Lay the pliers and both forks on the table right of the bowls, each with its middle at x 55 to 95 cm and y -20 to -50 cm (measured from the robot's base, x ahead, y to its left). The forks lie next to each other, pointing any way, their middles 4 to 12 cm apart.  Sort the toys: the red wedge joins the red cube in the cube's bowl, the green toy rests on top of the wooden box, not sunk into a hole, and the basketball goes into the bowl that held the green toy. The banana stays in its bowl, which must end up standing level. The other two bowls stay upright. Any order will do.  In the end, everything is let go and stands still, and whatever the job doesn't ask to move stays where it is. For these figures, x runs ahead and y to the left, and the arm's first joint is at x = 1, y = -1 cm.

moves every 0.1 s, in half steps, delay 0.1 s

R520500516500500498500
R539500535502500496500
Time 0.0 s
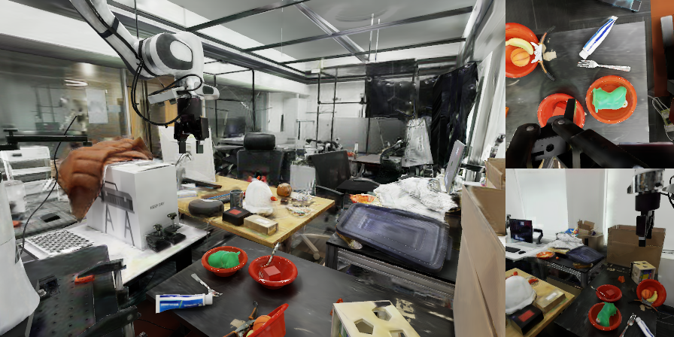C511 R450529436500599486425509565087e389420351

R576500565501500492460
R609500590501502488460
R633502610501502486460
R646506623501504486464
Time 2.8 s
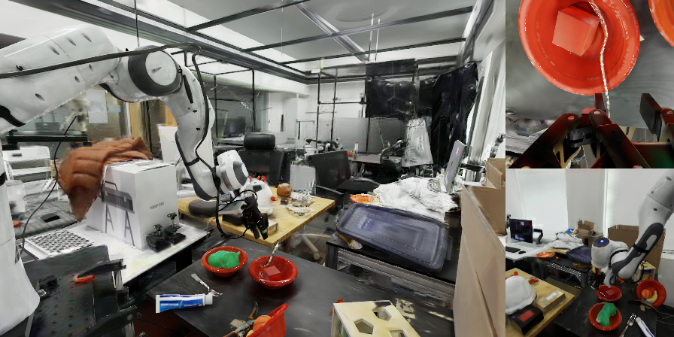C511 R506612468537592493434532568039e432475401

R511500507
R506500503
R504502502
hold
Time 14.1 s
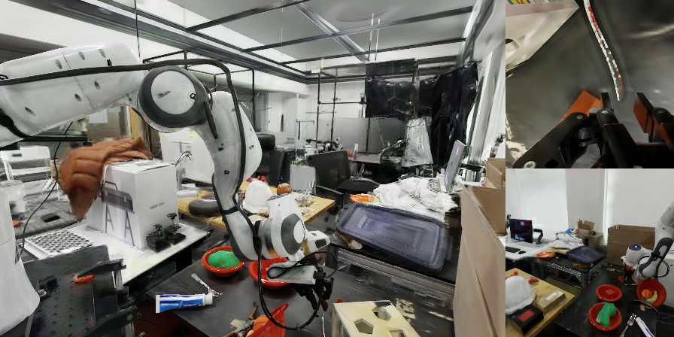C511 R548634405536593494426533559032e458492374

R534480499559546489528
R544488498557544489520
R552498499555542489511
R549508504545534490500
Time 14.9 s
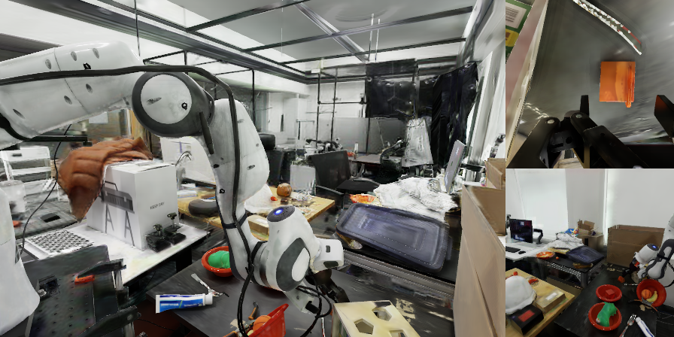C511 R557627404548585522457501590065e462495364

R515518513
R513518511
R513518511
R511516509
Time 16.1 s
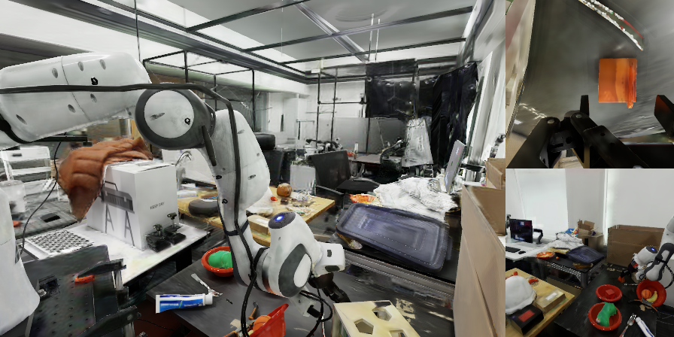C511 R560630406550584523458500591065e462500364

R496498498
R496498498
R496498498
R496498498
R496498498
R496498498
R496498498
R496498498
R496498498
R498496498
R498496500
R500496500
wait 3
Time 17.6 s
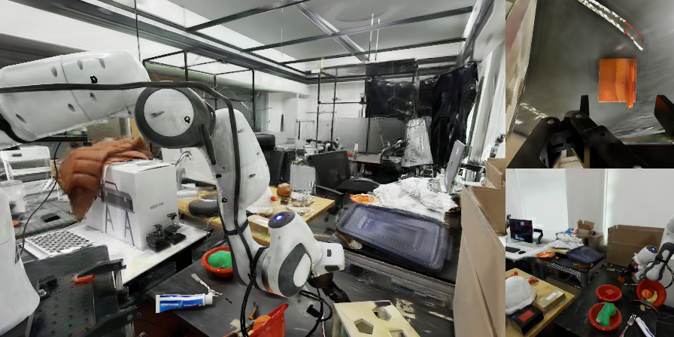C511 R560630406550584523458500591065e462500364

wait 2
R506518503500498500500
R513534509500494500500
R519546512500494500500
R529556513500494500500
R535552511500494498500
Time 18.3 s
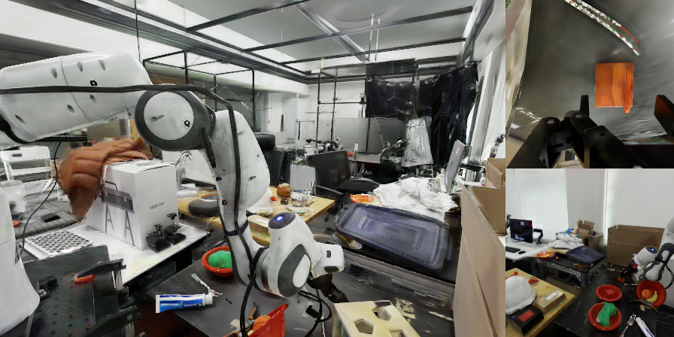C511 R559632407548585523458500591065e462501364

R537548507502494496500
R535538505502496496500
R532534503
R528526501
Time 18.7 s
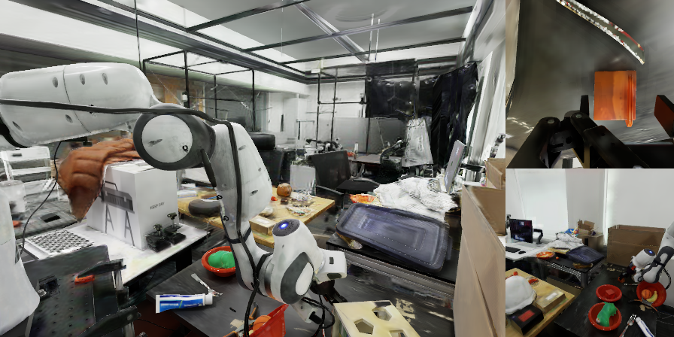C511 R561637408548585524457499590065e463507361

R524520502498496496500
R520516500498496496500
R518514500
R516514501
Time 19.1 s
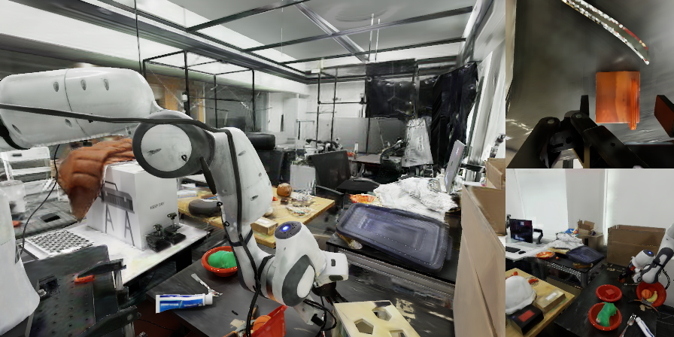C511 R562638408548584524457499590065e463510361

R516514499
R516510501
R518504500
R516498501502498496460
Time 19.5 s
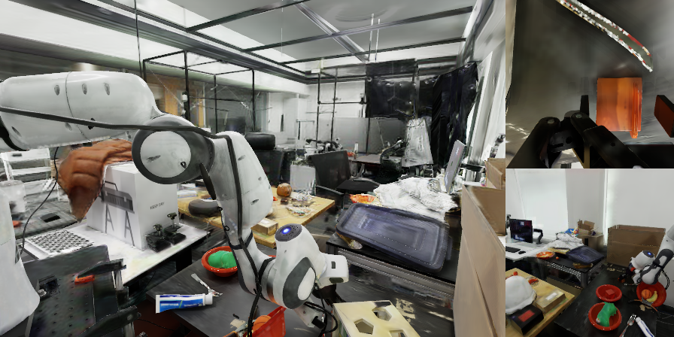C511 R563640408548585524456500590065e462512360

R512494501502500498460
R506494501500500500460
R500496502500500500460
R496498502500500500460
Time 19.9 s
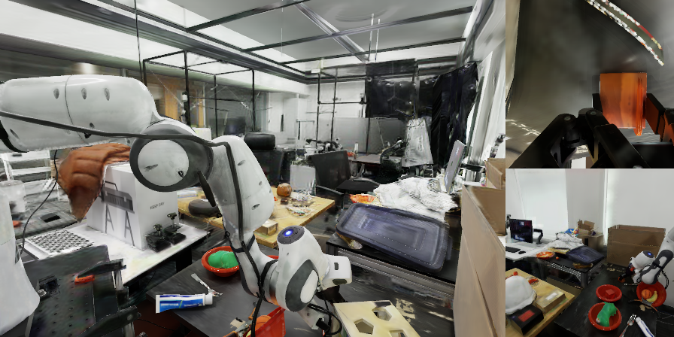C511 R565640408549584524456500590044e462514359

R494500503500500500460
R494500501500500500460
R494500501500500500460
R494498501
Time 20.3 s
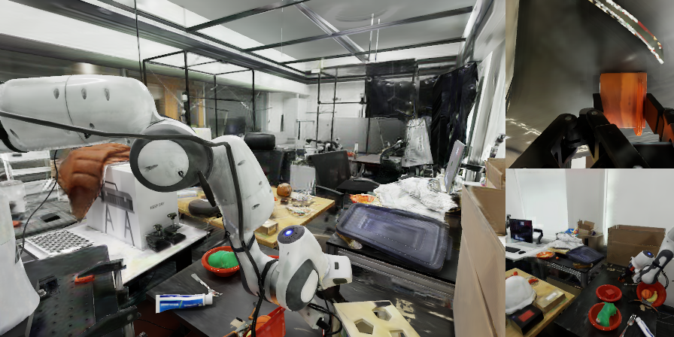C511 R565640408549584524456500590043e462514359

R496498500
R496498500
R498498498
R498498496
R498498496
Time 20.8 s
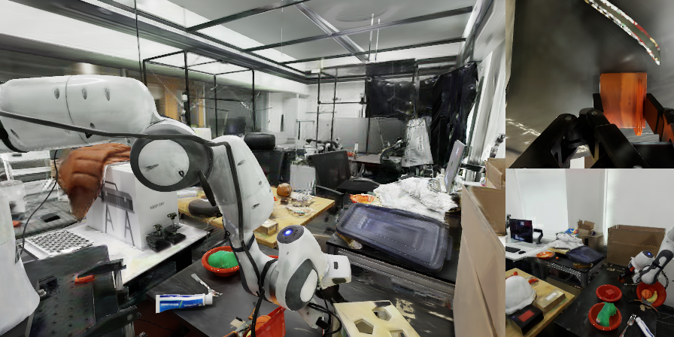C511 R565640408549584524455500589043e462514359

R498498498
hold
hold
hold
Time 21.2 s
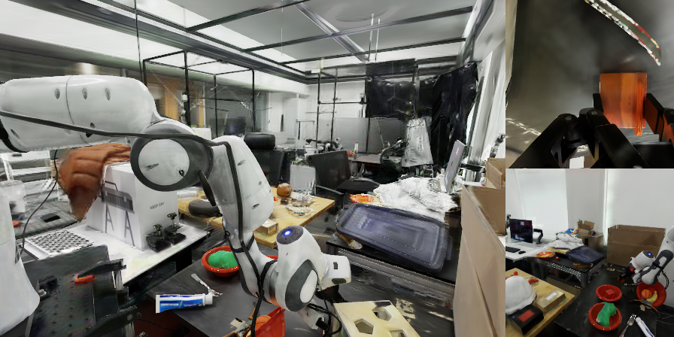C511 R564640408549584525455500589043e462514360

R498472498
R498448498
R500414500503512508490
R500392498503526516490
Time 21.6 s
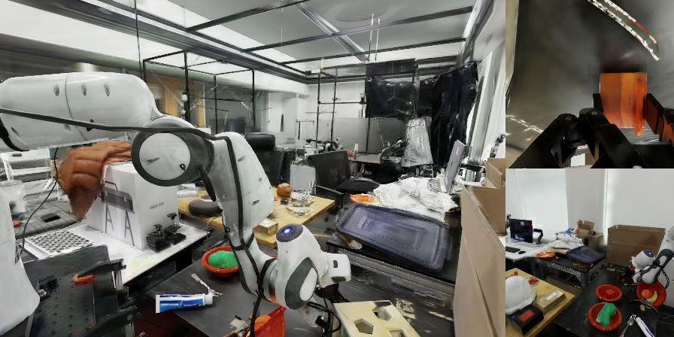C511 R565637408549583525456500590043e463510360

R490394503506542526490
R476408506507552533490
R450430527510560539490
R432448544512564541490
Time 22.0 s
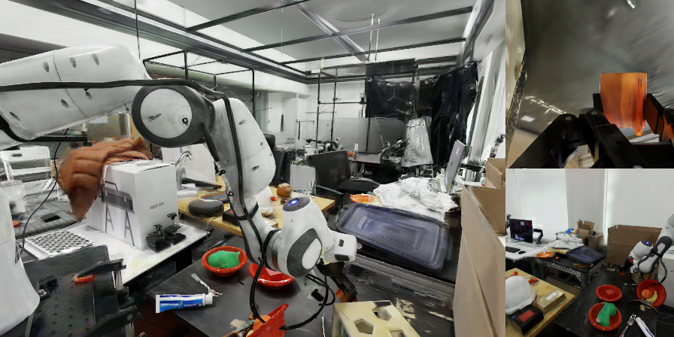C511 R566623408546587518477492597043e462496363

R404464569512566543490
R388474587512568543490
R380484593510566541490
R380488593510564539490
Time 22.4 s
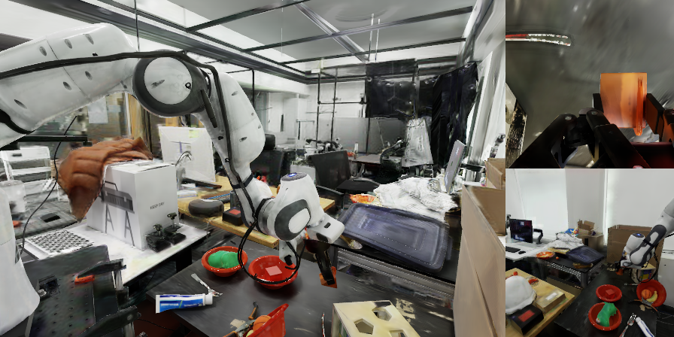C511 R554618419532594512514483598043e457484371

R386492587509566537490
R391494582510568539490
R393494584509566537490
R392494588509562535490
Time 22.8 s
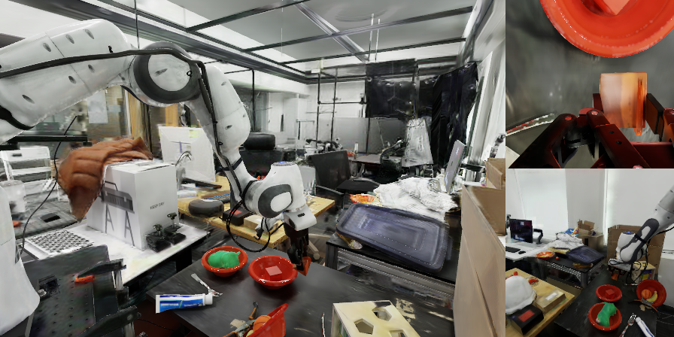C511 R537617434518598509550483585043e451479381

R388498597511562535490
R385502603511562537490
R400508590512562539490
R419512576512562539490
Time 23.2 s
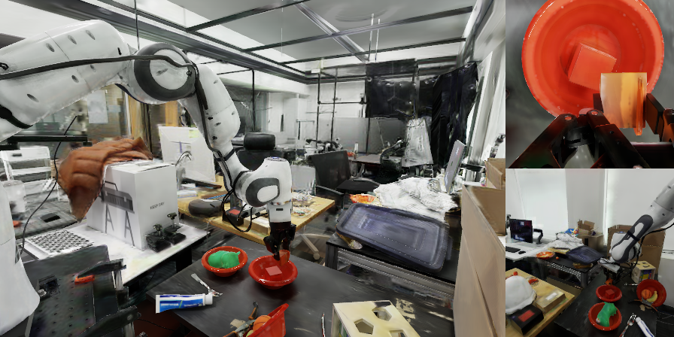C511 R521618447505599511577489563043e446478387

R451514553511546529490
R477518538508532521490
R492516527507516513490
R500516524505508510490
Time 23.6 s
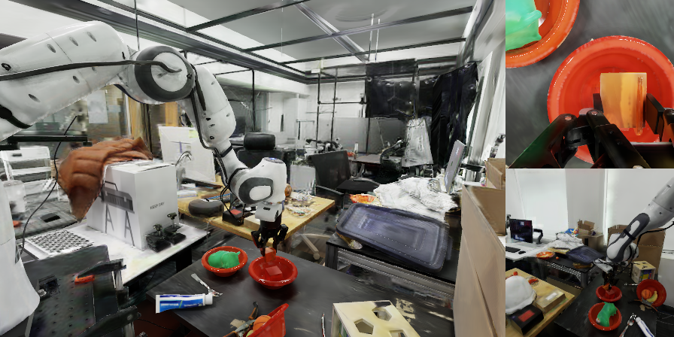C511 R512619453496599515591498542043e445478389

R502512524505504508490
R504510526505502508490
R504508526505500506490
R504508524505498506490
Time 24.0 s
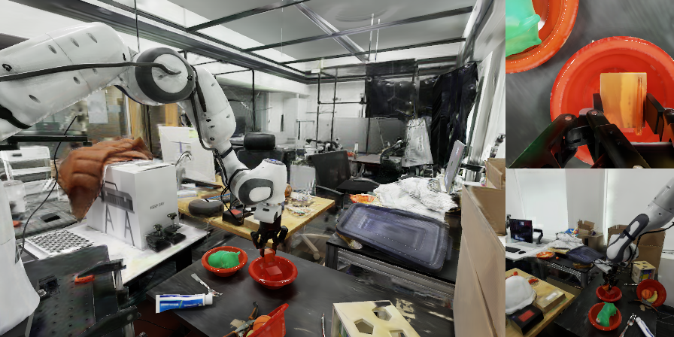C511 R511620453495599515592499540043e445479389

R508506521506498503490
R510502517
R511498511
R507496505
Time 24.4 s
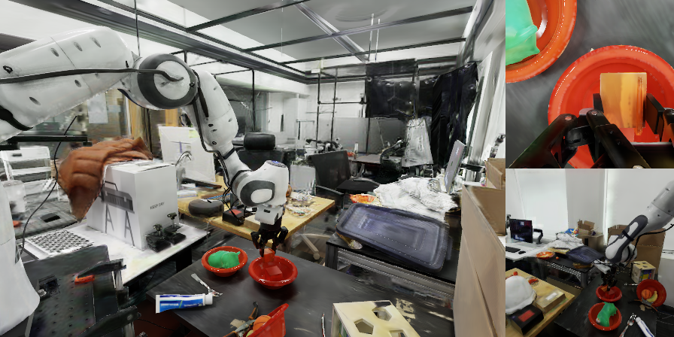C511 R511621455492598517592500539043e446481389

R502496502
hold
hold
R498500498
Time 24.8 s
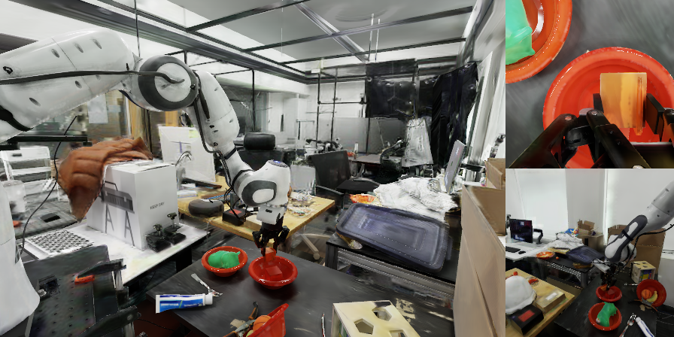C511 R512621456492598518592500540043e447482389

R498500496
R498500496
R498500496
R498500496
R498500496
R498500496
R498500496
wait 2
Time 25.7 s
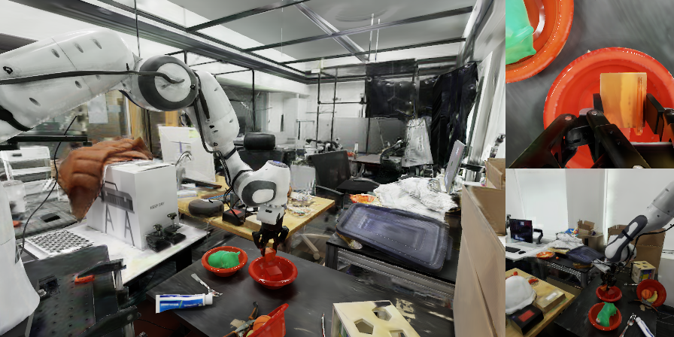C511 R512621456492598518591500540043e447482389

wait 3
R500516504
R501538506
R501554508
R503566510
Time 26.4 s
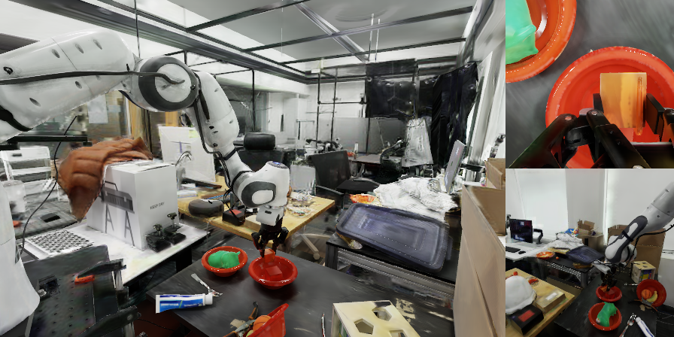C511 R511623455492598517591501540043e447482389

R509564515
R514558517
R516546519
R518536516
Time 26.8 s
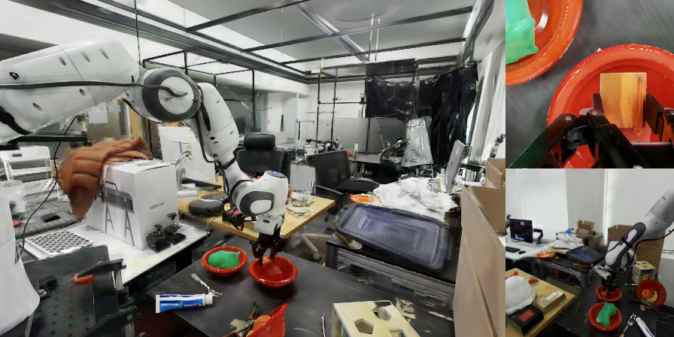C511 R509630455491598517591502540043e448488390

R518524516
R518516516
R515512515
R513510515
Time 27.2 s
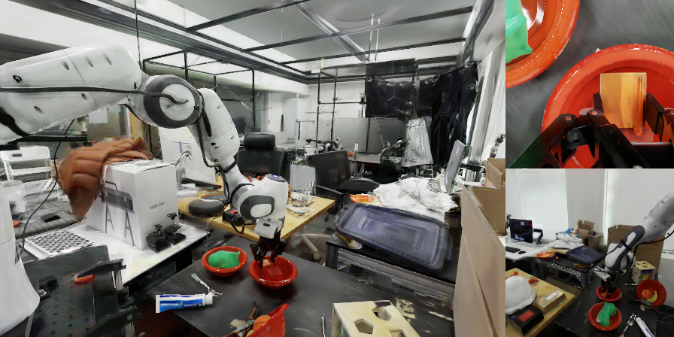C511 R510633455491598517592501540043e448490390

R513510513
R513510513
R511510511
R507510507
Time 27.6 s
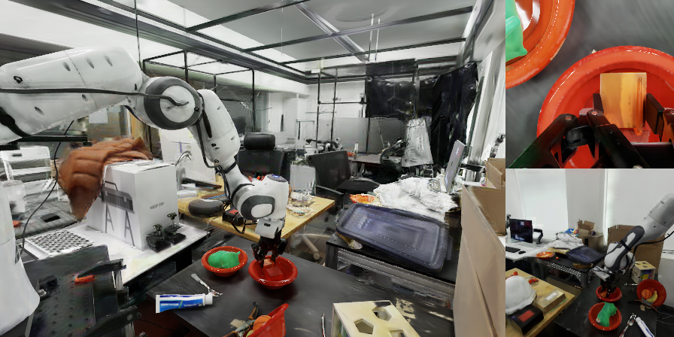C511 R511633456492598517592500540043e448491390

R504506504
hold
R502498500498500500517
R500496498498500500517
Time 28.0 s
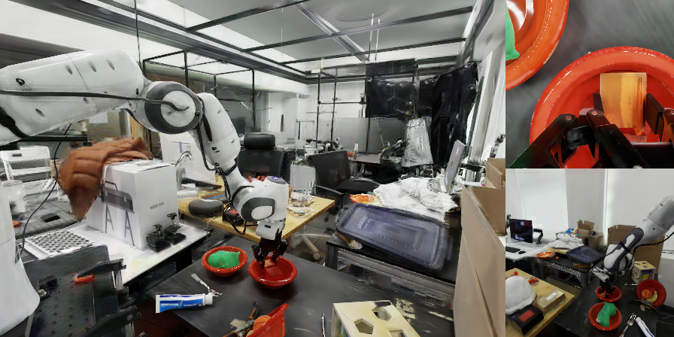C511 R512634457493598518591500540043e448493390

R498496498498500502517
R496498496498502502512
R496498496
R496498496
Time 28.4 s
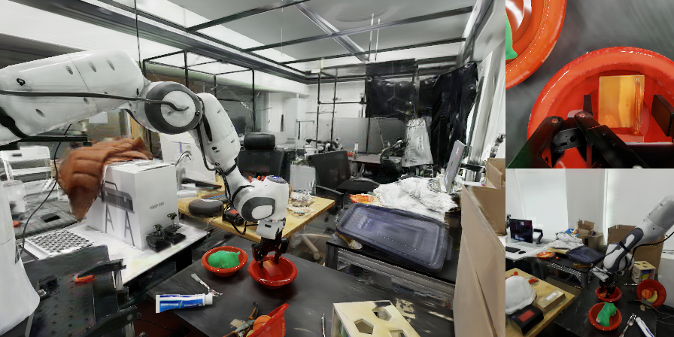C511 R512634457493598518591499541060e448493391

R496498496
R496498498
R496498498
hold
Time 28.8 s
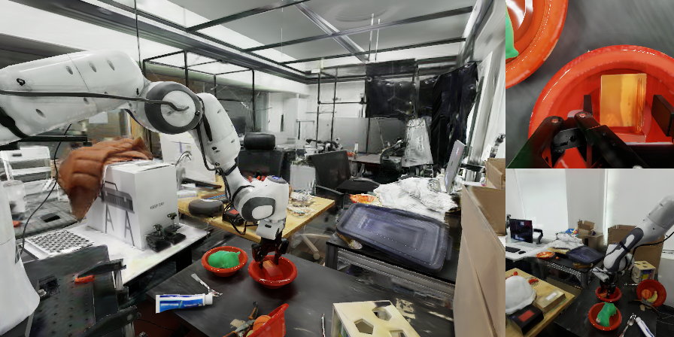C511 R512634457493598517591500541060e448493391

hold
hold
hold
hold
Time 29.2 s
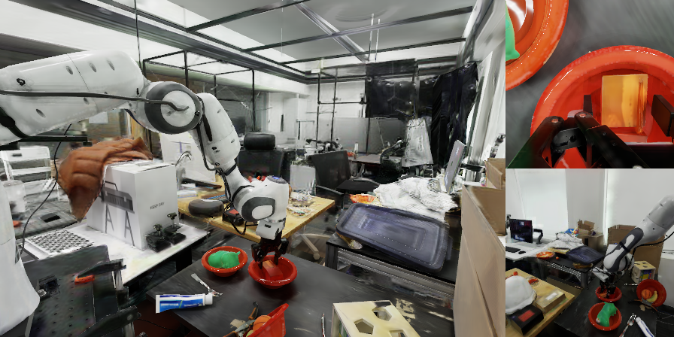C511 R512634457492598517592500540060e448493391

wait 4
R501470494500488498500
R503446488500476496500
R492416461497452494500
R479394430495434492500
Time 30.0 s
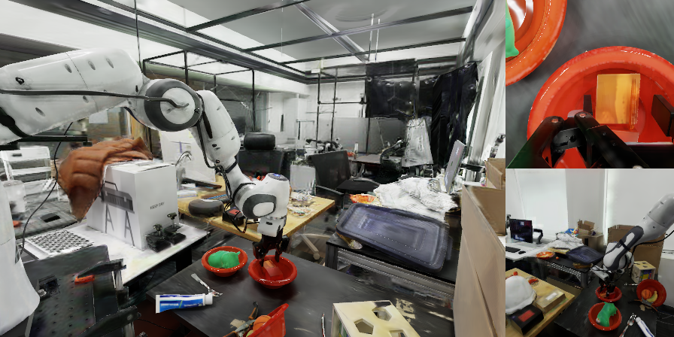C511 R513631457493598517589499545060e448490390

R449412384493424493476
R424434350493418493476
R402462330495418492478
R392480327497418490487
